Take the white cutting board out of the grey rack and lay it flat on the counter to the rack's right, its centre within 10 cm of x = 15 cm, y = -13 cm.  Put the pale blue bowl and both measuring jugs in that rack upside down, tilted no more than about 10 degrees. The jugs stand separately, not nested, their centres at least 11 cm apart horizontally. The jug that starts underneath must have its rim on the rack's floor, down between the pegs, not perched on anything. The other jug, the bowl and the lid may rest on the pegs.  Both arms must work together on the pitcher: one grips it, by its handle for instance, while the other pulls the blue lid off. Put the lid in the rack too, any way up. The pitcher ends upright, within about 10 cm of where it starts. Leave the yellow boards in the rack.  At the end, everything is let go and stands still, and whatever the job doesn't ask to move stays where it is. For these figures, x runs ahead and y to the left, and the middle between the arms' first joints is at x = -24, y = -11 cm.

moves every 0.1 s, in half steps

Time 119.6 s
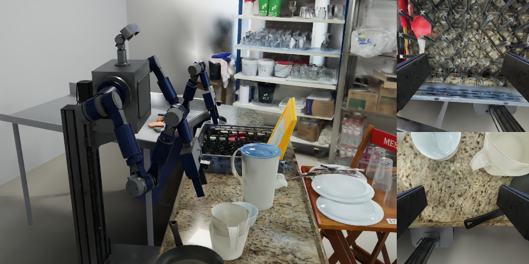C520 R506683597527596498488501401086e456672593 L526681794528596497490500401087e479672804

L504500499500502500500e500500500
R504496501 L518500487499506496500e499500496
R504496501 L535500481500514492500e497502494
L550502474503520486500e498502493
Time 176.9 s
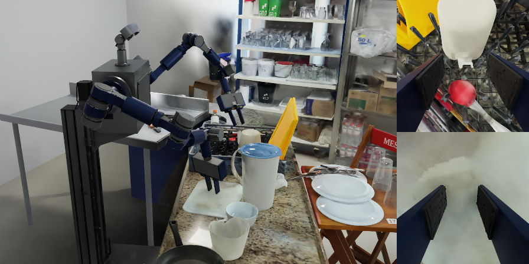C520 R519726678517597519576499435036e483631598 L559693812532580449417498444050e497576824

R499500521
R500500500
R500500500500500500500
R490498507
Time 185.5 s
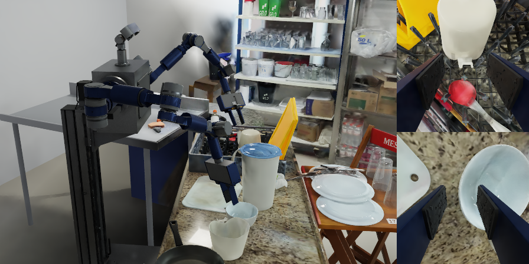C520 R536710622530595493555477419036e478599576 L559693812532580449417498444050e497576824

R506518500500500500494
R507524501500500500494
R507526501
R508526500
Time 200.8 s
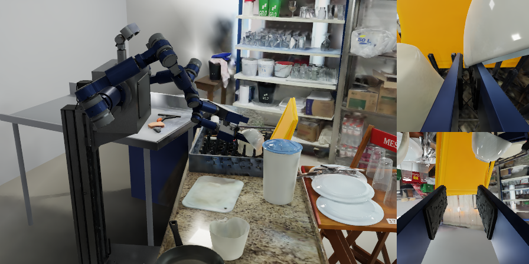C520 R555650708574540555443492582035e472563627 L571700764593534488485504401006e491607745

L497528503
L497526503
L496530501e493532493
L497528503e491532492
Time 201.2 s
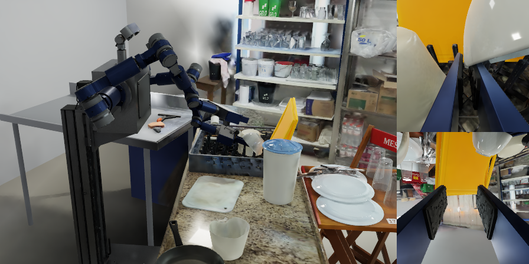C520 R555650708574540555443492582035e472563627 L571705765593534488486504401006e491613745

L499528501
L500528500
L487522502
L477516503
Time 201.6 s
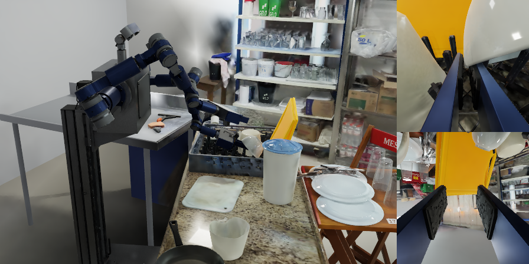C520 R555650708574540555443492582035e472563627 L570709765594533488486504401006e490618745

L484510502
L493506502499500501514
L496504499499500501509
Le493504493
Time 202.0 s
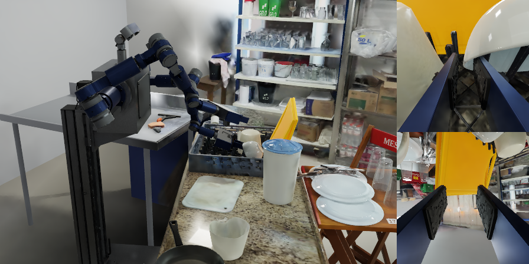C520 R555650708574540555443492582035e472563627 L568710765594533488486503401016e490619745

Le493504493
hold
hold
hold
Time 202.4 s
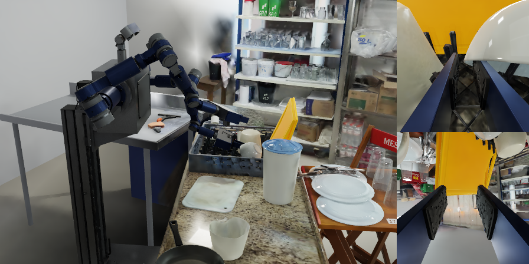C520 R555650708574540555443492582035e472563627 L568710765594533487486503401016e489619745

L487498502502502510500
L476496505502504518500
L477496506503504517500
L479494505502504516500
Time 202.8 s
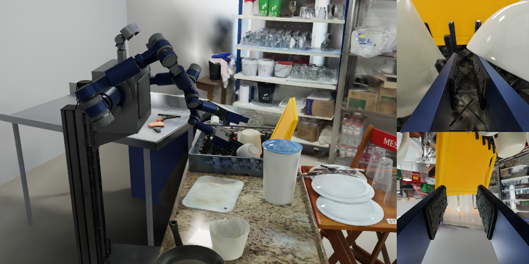C520 R555650708574540555443492582035e472563627 L563710766588544486483503402016e490612745

L477494503502504518500
L477494503502504518500
L490484502500500511492
L500474503500498508492
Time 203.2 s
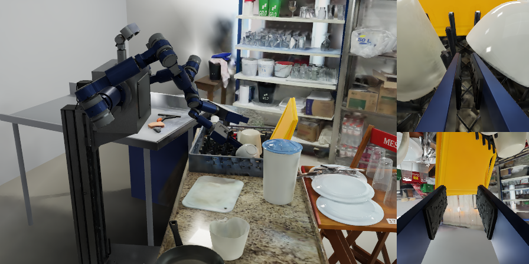C520 R555650708574540555443492582035e472563627 L559709767583554485481502402009e491603746

L501472501502500510500
L501470499502500510500
L500472500500500508500
L501470501500500508500
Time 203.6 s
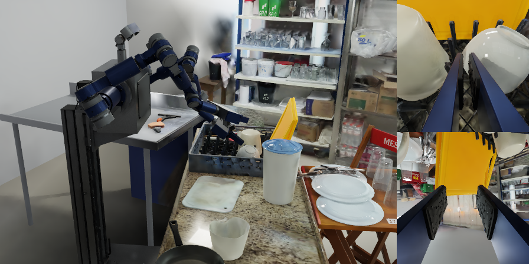C520 R555650708574540555443492582035e472563627 L559702767578560485481500402006e490591748

L501472501502498510500
L503476500502498507500
L507480493502500507500
L511484486502500507500
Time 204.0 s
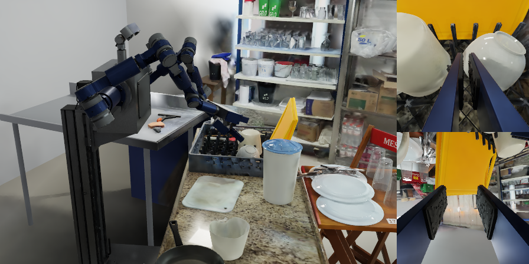C520 R555650708574540555443492582035e472563627 L560698766574566487482500402006e488581750

L511484483502500507500
L511482483502500510500
L508488491
L508488491501500504500
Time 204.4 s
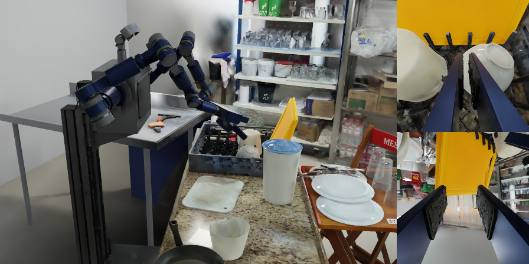C520 R555650708574540555443492582035e472563627 L563694763572569487482500402006e487575753

L510486484502500507500
L511484483502500510500
L515480484502500507500
L505490491
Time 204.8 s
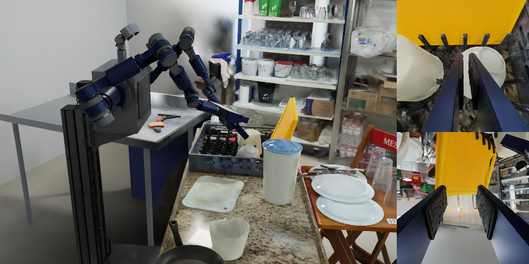C520 R555650708574540555443492582035e472563627 L564692759567573488482500402006e486568758

hold
hold
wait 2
L504504490
L508510480
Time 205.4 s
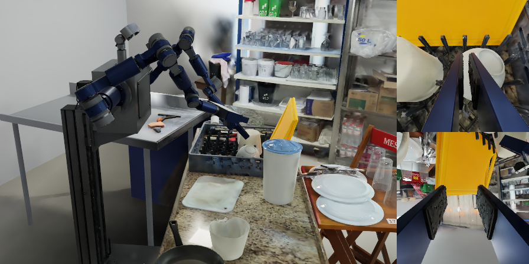C520 R555650708574540555443492582035e472563627 L565692758567573488482500402006e486568758

L509512479500498503500
L509512479
L507508484
L505510483
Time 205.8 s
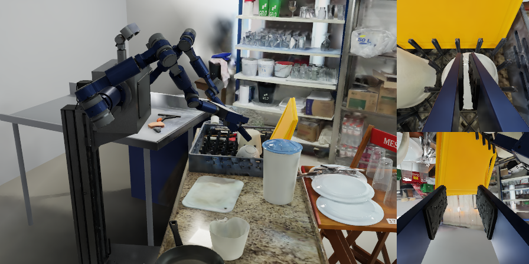C520 R555650708574540555443492582035e472563627 L567693753566574488483500401006e486570757

L507512479
L508512477
L508512477
L505508483
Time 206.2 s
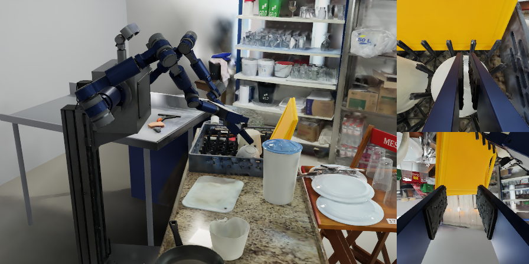C520 R555650708574540555443492582035e472563627 L569696749566574488483500402006e487573755

L501512493
L501516499
L499516499
L499514501
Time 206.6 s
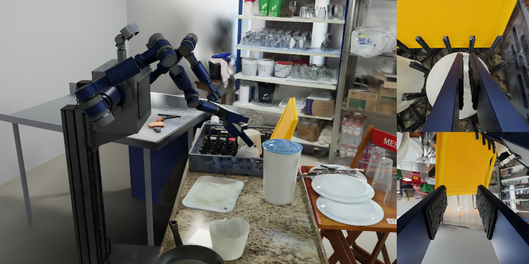C520 R555650708574540555443492582035e472563627 L569699748566574488483500401006e487575754

L495510511
L491504521
L492500517
L492504520
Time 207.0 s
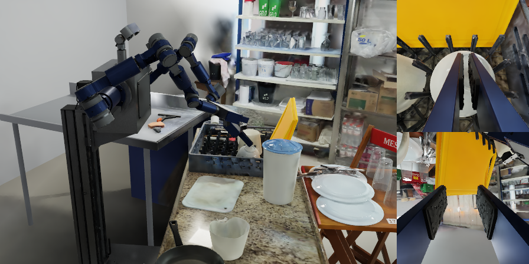C520 R555650708574540555443492582035e472563627 L568699750567573487482499402005e487576754

L491508524
L491508521
L495492511
L497478503
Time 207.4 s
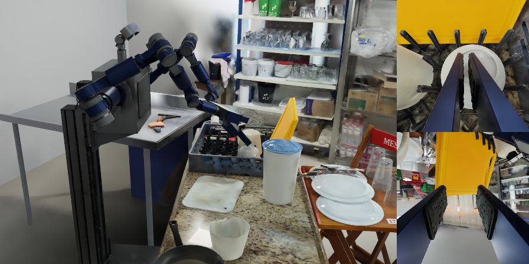C520 R555650708574540555443492582035e472563627 L567699754566574488483500402005e488575755

L500476500
L496478499500498497540
L490476496501498499540
L489474495500500500527
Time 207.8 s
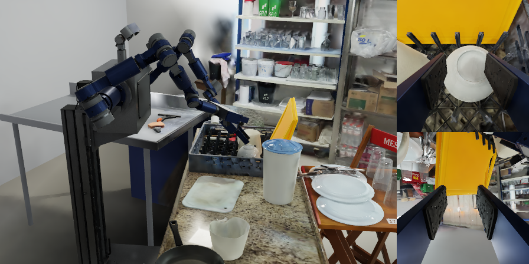C520 R555650708574540555443492582035e472563627 L565694754566574489484500401048e485571754

L489474495500500500511
L486476495
L489476495
L491480497
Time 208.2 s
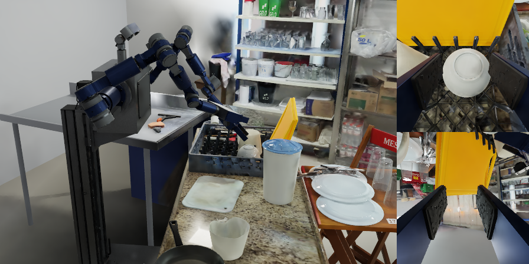C520 R555650708574540555443492582035e472563627 L562689753566574489484500401055e482566755

L496490499
hold
hold
hold
R501500499500498500500e500500494
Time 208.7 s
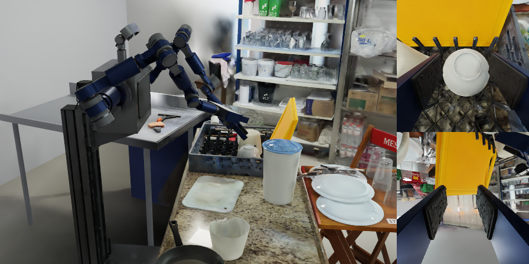C520 R555650708574540555443492582035e473563627 L562688753566574489484500401055e481565755

R503498494496494499500e502500483
R505498486493490496500e504498470
R507496476490484496500e505500457
R506498465486480495500e505498443
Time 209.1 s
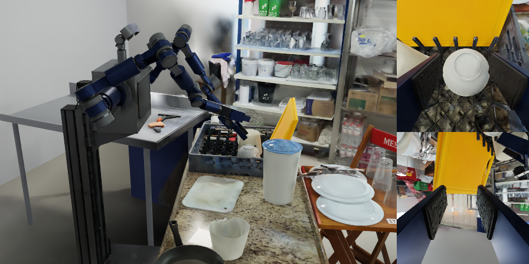C520 R556648704570541559436499577035e473562620 L562688753566574489484500401055e481565755

R508502452483476492500e504502432
R504508438477474492500e501504424
R501516421473472491500e497506414
R497526402472472492500e493510407
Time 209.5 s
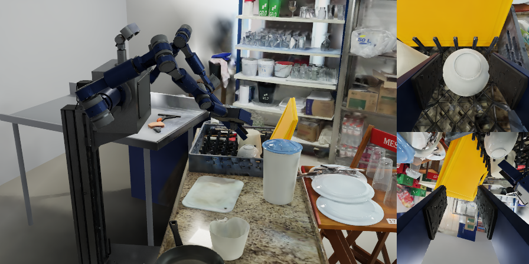C520 R556650690560548565422517560035e473563603 L562688753566574489484500401055e481565755

R491538386466472492500e487512404
R485548369463472492500e480516403
R477558351460472495500e473520402
R471566334456472497500e466524400
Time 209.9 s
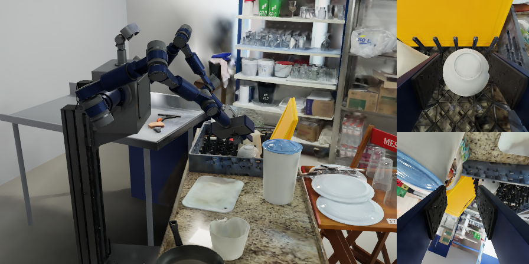C520 R552661661549564560413536533035e468566582 L562688753566574489484500401055e481565755

R462574317453474497500e458526402
R450578310453476502500e452526409
R440580300453478505500e447530413
R432576302456482508500e445530422
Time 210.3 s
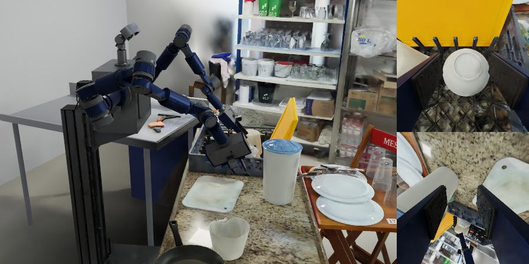C520 R541678620538583542409540503035e458572563 L562688753566574489484500401055e481565755

R425570306456484511500e444530432
R421562316458484512500e444528440
R420554329462488513500e447528449
R421544346468492516500e450526457
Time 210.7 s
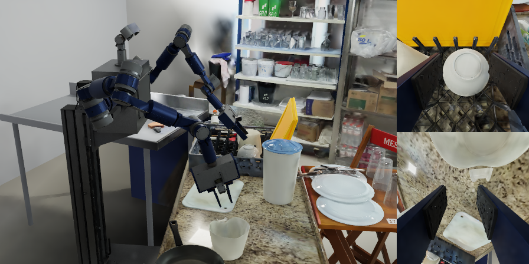C520 R524691582525595519406529481035e446578551 L562688753566574489484500401055e481565755

R427534368472492515500e455522466
R437526395478494512500e463516475
R453518425485498507500e473512482
R472510457492498506500e484508490
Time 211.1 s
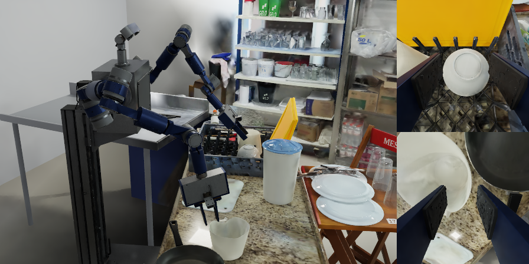C520 R512696563517598506405518474035e439581546 L562688753566574489484500401055e481565755

R488504483e494504497
R499502496
hold
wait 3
R500512497500500500494
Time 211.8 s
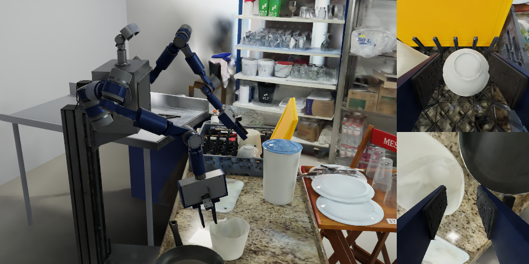C520 R511696562516599505405517473035e439582546 L562688753566574489484500401055e481565755

R501524499500500500494
R503528500
R506526500
R504528499
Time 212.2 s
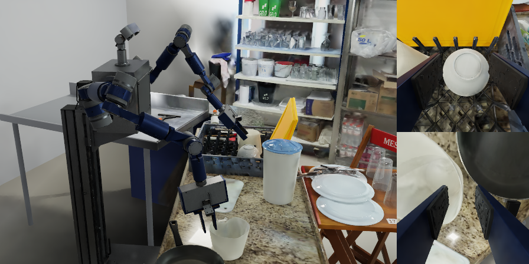C520 R512703561516599505405517474031e442584546 L562688753566574489484500401055e481565755

R503528500
R503528500
R503526500
R500514500
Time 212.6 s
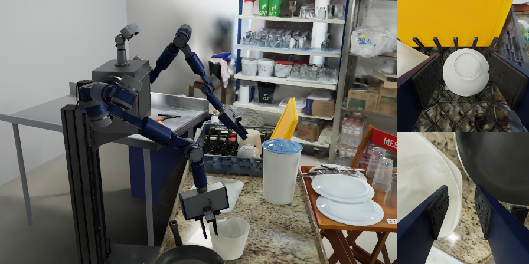C520 R512708561516599505405517474031e444586547 L562688753566574489484500401055e481565755

R500504500500500500469
R501500499499500499469
R500500500499500499492
hold
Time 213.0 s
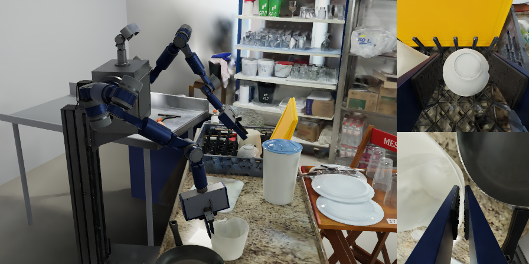C520 R513708561517598505405518474004e444586547 L562688753566574489484500401055e481565755

hold
hold
R503490506
R503480511
R503476514
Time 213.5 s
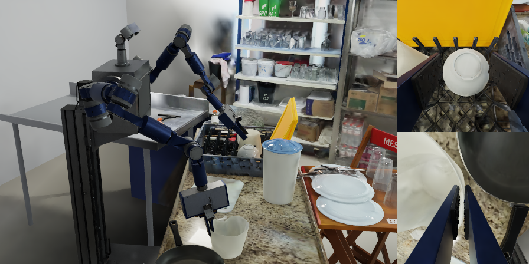C520 R513706562517599504405517473004e444585547 L562688753566574489484500401055e481565755

R506476514
R506476514
R505476515
R505476515
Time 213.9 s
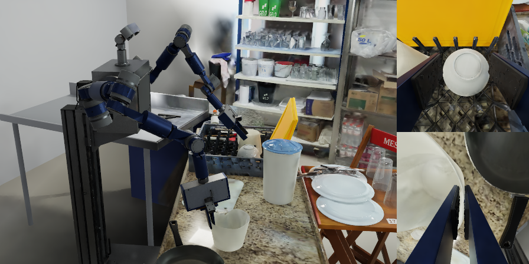C520 R514701565516599504405517473004e444583548 L562688753566574489484500401055e481565755

R504478513
R503488506
hold
hold
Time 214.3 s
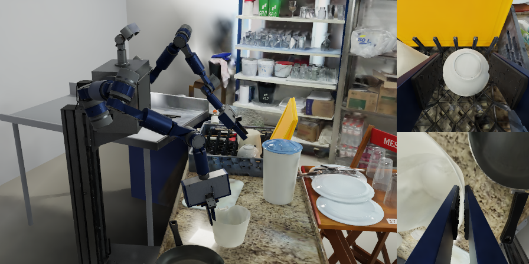C520 R514699567517599505405517473004e444582548 L562688753566574489484500401055e481565755

hold
R503502511500496500497e504504501
R515506539503488497497e516510504
R528512580506476494497e528520508
R536516621508464491497e540534513
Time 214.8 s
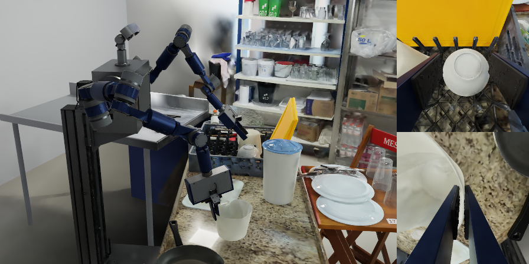C520 R518699576518598508408520466004e447584549 L562688753566574489484500401055e481565755

R541516662514456486497e548546516
R538512694518450481497e553558520
R531500724522446477497e556570526
R522480746529444473497e554580530
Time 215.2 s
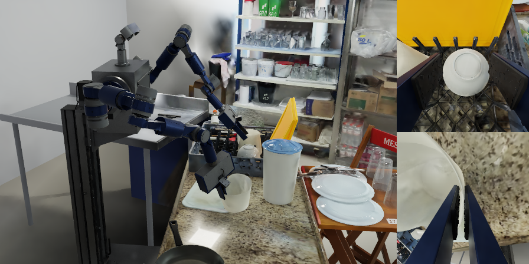C520 R527700623526591533435542436004e459598554 L562688753566574489484500401055e481565755

R508458754535446470497e549590533
R496430755540452467497e542600537
R486402736545460462497e532602539
R483378708547468462497e521602539
